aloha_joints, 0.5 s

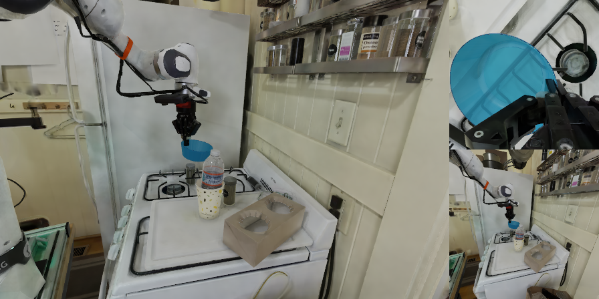R joints 24 7 3 -111 -6 112 0, 506 236 236, -6 -14 -99, -48 87 -9, 3. Camera 259 -547 490, 44 84 -32, 89 -45 5
[0.416, 0.128, 0.058, -1.945, -0.098, 1.960, -0.002, 0.04]

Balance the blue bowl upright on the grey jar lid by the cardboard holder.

[0.376, 0.168, -0.005, -1.885, -0.186, 1.977, 0.154, 0.00]
